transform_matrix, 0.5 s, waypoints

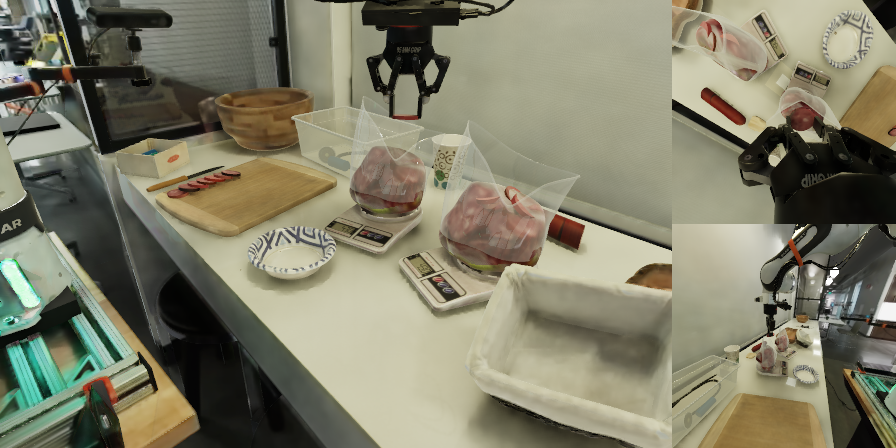R 610 -184 230, -1 -1 -100, -52 85 0, 46. Camera 1 -667 416, 59 66 -47, 73 -68 -3
matrix: -0.852 -0.524 -0.012 0.610 -0.524 0.852 -0.010 -0.184 0.015 -0.002 -1.000 0.230; gripper: 0.046

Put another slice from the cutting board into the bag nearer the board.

matrix: -0.852 -0.523 -0.003 0.622 -0.523 0.852 -0.001 -0.177 0.003 0.000 -1.000 0.202; gripper: 0.059
